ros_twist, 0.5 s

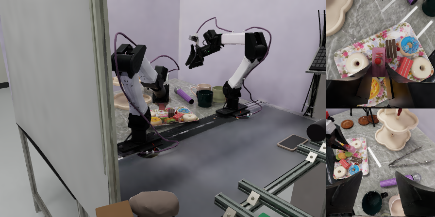R 252 -207 247, 47 81 -34, 86 -50 0, 85. L 174 44 88, 55 -61 -57, -72 -69 4, 25. Camera -881 879 583, 73 -58 -36, -62 -78 0

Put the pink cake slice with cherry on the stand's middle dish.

right_twist: {linear: {x: 0.000, y: 0.000, z: 0.000}, angular: {x: 0.00, y: 0.00, z: 0.00}}
right_gripper: {position: 0.086}
left_twist: {linear: {x: 0.124, y: 0.039, z: 0.093}, angular: {x: -0.04, y: -0.17, z: 0.45}}
left_gripper: {position: 0.018}
